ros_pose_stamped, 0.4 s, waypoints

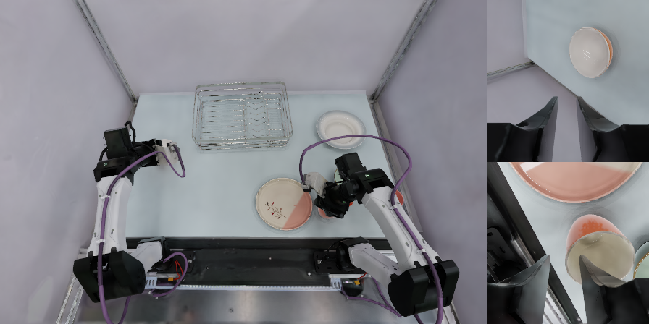R 149 -246 121, 13 35 -93, 94 -34 0, 35. L 317 342 226, 73 -23 -65, -68 -15 -71, 22. Camera -176 11 955, 52 2 -86, 1 -100 -2
right_pose: {position: {x: 0.1493, y: -0.2465, z: 0.1207}, orientation: {x: -0.803, y: -0.565, z: -0.157, w: 0.107}}
right_gripper: {position: 0.0347}
left_pose: {position: {x: 0.3166, y: 0.3422, z: 0.2265}, orientation: {x: -0.658, y: 0.626, z: -0.376, w: 0.185}}
left_gripper: {position: 0.0218}

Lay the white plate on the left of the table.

right_pose: {position: {x: 0.1790, y: -0.2366, z: 0.1716}, orientation: {x: -0.805, y: -0.563, z: -0.179, w: 0.060}}
right_gripper: {position: 0.0354}
left_pose: {position: {x: 0.3167, y: 0.3422, z: 0.2267}, orientation: {x: -0.658, y: 0.626, z: -0.375, w: 0.185}}
left_gripper: {position: 0.0225}
